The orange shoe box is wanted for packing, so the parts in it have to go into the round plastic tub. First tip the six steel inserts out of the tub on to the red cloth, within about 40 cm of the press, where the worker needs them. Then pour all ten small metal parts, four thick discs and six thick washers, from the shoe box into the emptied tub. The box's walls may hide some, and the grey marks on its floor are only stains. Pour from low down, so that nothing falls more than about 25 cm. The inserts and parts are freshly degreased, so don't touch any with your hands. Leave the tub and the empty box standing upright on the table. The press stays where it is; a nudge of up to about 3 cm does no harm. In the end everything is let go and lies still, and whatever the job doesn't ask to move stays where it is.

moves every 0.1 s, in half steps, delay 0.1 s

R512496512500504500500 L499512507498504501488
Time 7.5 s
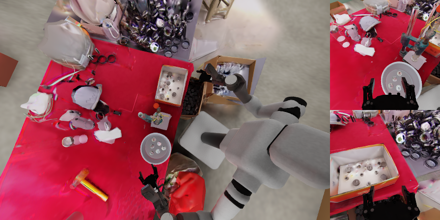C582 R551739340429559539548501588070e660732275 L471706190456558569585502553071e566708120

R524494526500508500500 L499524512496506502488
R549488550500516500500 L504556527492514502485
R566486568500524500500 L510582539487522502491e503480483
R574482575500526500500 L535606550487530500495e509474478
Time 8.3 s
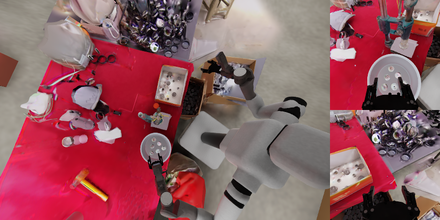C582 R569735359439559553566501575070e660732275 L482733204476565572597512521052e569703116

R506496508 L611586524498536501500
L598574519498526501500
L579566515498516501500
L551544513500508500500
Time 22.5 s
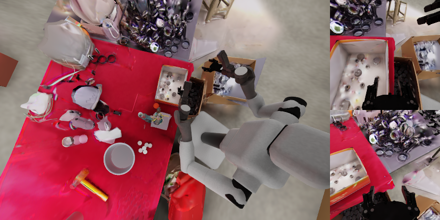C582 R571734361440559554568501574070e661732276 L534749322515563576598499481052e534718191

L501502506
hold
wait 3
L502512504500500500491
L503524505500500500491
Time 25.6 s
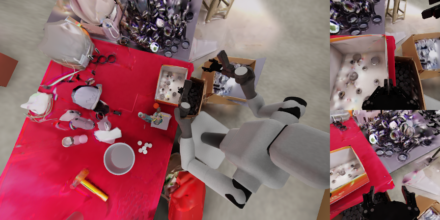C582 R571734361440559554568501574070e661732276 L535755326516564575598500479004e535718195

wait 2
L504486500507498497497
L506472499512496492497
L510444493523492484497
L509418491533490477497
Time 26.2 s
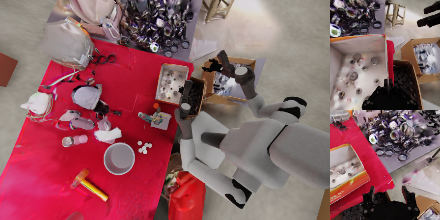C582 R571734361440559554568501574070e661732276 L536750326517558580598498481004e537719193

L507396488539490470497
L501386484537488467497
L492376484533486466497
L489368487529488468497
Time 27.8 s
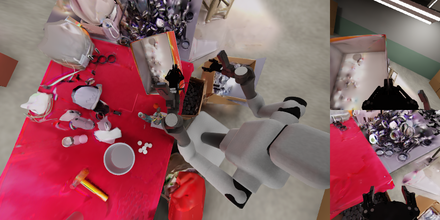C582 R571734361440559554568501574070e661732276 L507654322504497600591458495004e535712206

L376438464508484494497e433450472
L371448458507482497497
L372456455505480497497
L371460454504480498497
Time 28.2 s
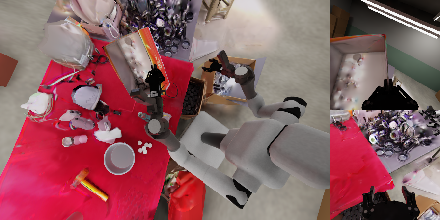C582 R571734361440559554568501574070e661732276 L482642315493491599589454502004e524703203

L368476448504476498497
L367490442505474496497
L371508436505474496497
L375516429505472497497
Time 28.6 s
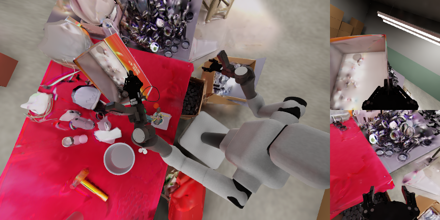C582 R571734361440559554568501574070e661732276 L457638305477488596587452515004e519698199

L380530422504472498497
L388542421504474498497
L397556412501476497497
L407564405499478498497
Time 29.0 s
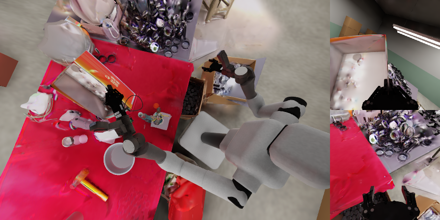C582 R571734361440559554568501574070e661732276 L434642290459484590582451529004e517699192

L426578398499480498497
L443590396501482497497
L463602400502484495497
L470604401504484494497
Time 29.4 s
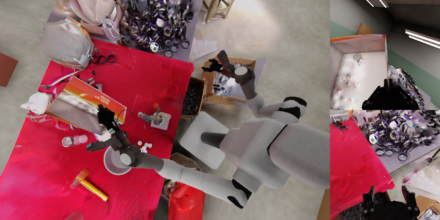C582 R571734361440559554568501574070e661732276 L421656270447483583577450539004e520706182

L481604400508486494497
L485606396510486493497
L491604393514486491497e564554467
L493596390520486490497e566550475
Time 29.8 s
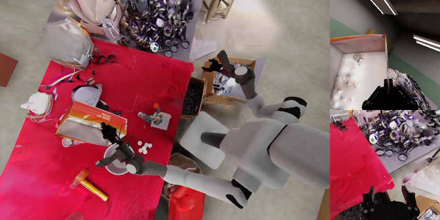C582 R571734361440559554568501574070e661732276 L417675250438480576571444543004e530716172

L495576389530486492497
L497560388534488492497
L492538397539488494497
L490522405540488496497
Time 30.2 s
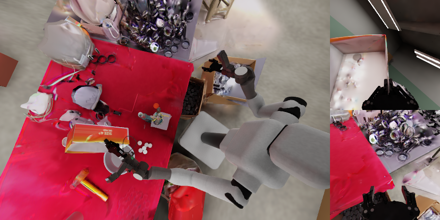C582 R571734361440559554568501574070e661732276 L416687228431467564565432535004e541724169

L491516409541490498497
L492518406541490498497
L496528404541492498497
L500532404542492500497
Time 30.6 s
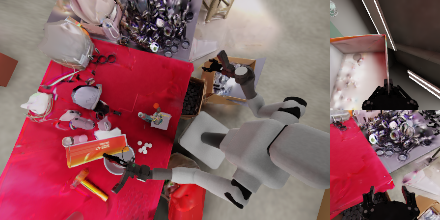C582 R571734361440559554568501574070e661732276 L414689209427450547563424517004e545727172

L503534410539494499497e512506521
L505532418535494499497
L506528420534496501497
L509528422534496501497
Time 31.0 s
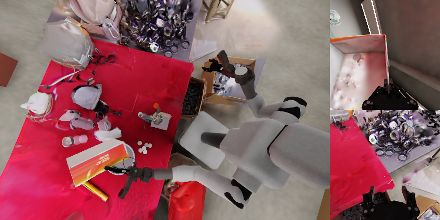C582 R571734361440559554568501574070e661732276 L415695191425440528563422498004e547728176

L510534424534498501497
L512534428533498504497
L513538430532496507497
L515538430532498507497
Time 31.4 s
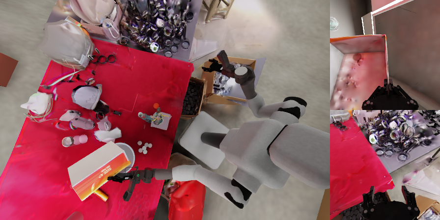C582 R571734361440559554568501574070e661732276 L418701176427433511565426482004e547728176

L517542434532498507497
L517542434532498507497
L512534452525498506497
L508524467515498504497
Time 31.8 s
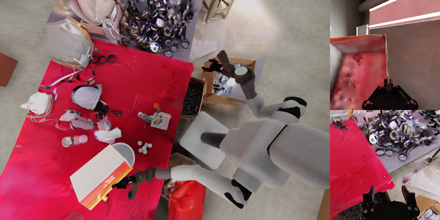C582 R571734361440559554568501574070e661732276 L422709163430429493569436467004e544726177

L505510487508500503497
L502504495
hold
hold
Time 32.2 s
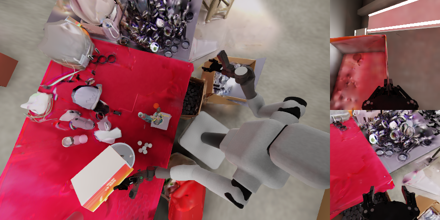C582 R571734361440559554568501574070e661732276 L422711160431428489570438465004e543726177

hold
hold
hold
hold
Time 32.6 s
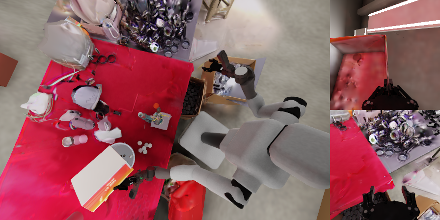C582 R571734361440559554568501574070e661732276 L422711160432428489570439464004e543726176

hold
L499484498498500501497
L499470494495500504497
L505432478485498510497
L508406467476496510497
L516402455453496505497
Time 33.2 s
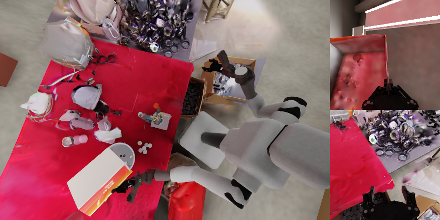C582 R571734361440559554568501574070e661732276 L422702157434425494572439468004e544726173

L522420449437494497497
L525454446431492491497
L523478456431494487497
L521508465431494482497
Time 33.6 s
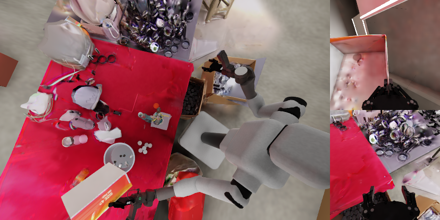C582 R571734361440559554568501574070e661732276 L426689149431431522571429499004e550726157

L524520466432494479497
L522542472433494477497
L522552476433494477497
L522564481434496474497e546472435
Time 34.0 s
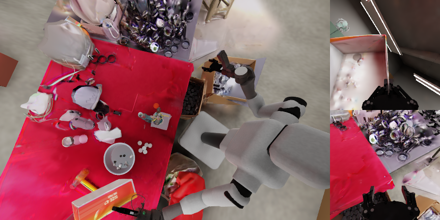C582 R571734361440559554568501574070e661732276 L429694143422459546559428536004e559722140

L523570482436496473497e544470443
L522574481437496475497
L523578482435498476497
L523586482434498474497
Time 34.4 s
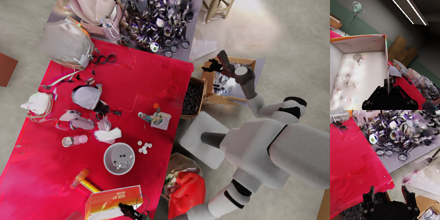C582 R571734361440559554568501574070e661732276 L433710140416498554545442567004e567716128

L525590483436498473497
L528600484436500473497
L528612484436500473497
L528618484441500475497
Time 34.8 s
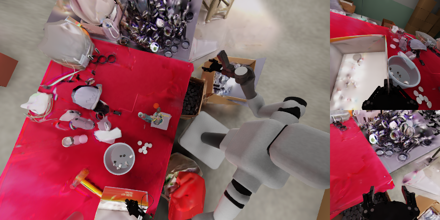C582 R571734361440559554568501574070e661732276 L438730136419537545535470589004e572708120

L529618486444502476497
L524598490458502482497
L517576494472502487497e496502502
L509556496486500494497
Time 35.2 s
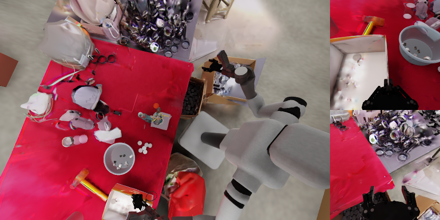C582 R571734361440559554568501574070e661732276 L443751134427562528534497594004e573705117

L501540497
L500532496
L499528494
L499518494
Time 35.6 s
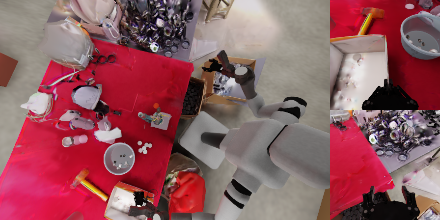C582 R571734361440559554568501574070e661732276 L443758134428564526534500594004e572706118

L502512495
L504508494
L504508494
L504508494
L504506494
L505504496
L503504496
L503504496
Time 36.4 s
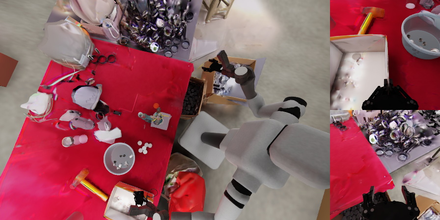C582 R571734361440559554568501574070e661732276 L443760134427564526534500594004e572707118

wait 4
L500500500500500500518
L500500500500500500518
L496496502498500501515
L495494504
L496492506
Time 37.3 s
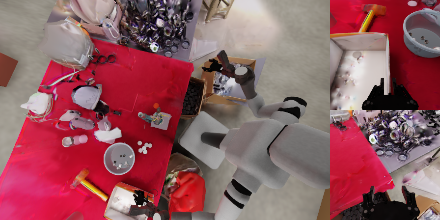C582 R571734361440559554568501574070e661732276 L444761133428565525533500595021e572707118

L495494504
L497494504
L500478500501502502506
L505464497501500502506
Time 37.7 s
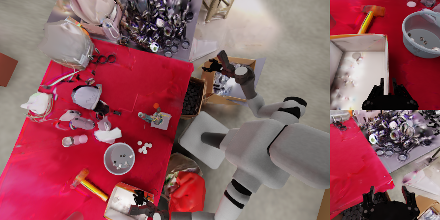C582 R571734361440559554568501574070e661732276 L443760134428564525533500594022e573706118

L518436491500500500519
L529416491500500500516
L537402484500500500530
L547404482500500500522
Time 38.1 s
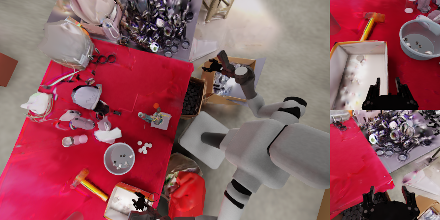C582 R571734361440559554568501574070e661732276 L447746132428564526534500594044e577703116

L539430484498500501521
L528456489498500501511
L515484495500500500506
L507496497
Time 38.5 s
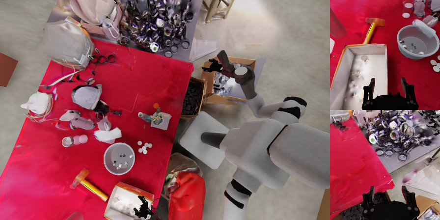C582 R571734361440559554568501574070e661732276 L453734130427564526534501594069e582700114

L504502498
hold
hold
hold
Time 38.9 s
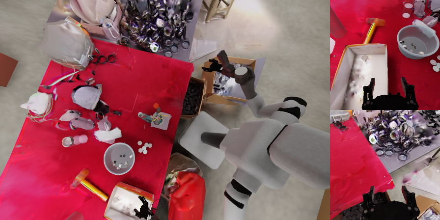C582 R571734361440559554568501574070e661732276 L454734130427564526534501594070e583700114

hold
hold
hold
hold
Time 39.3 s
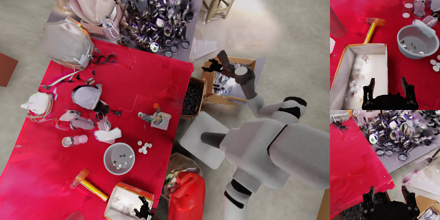C582 R571734361440559554568501574070e661732276 L454734130427564526534500594070e583700114

hold
hold
hold
hold
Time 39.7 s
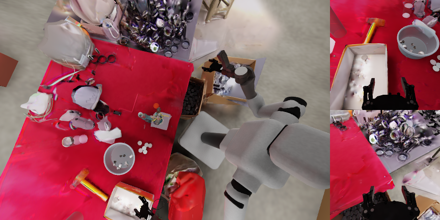C582 R571734361440559554568501574070e661732276 L454734130427564526534500594070e583700114

hold
hold
hold
hold
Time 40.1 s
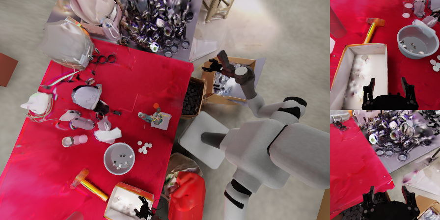C582 R571734361440559554568501574070e661732276 L454734130427564526534500594070e583700114

done
